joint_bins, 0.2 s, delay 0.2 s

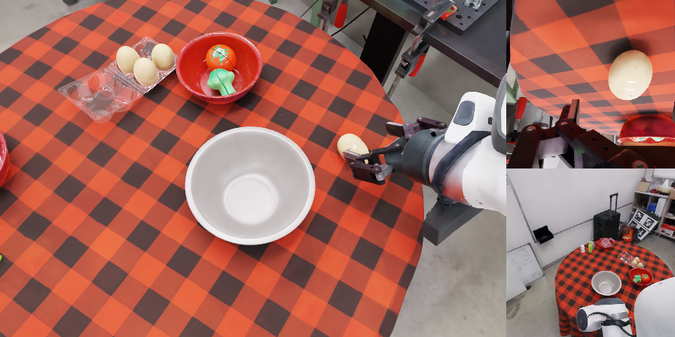R joints 62 55 -28 -110 -8 124 143, 423 157 61, -14 -70 -70, 99 -17 -3, 88. Camera 786 261 599, -32 -32 -89, -73 69 1

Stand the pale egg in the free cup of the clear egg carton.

128 132 127 128 129 132 129 252
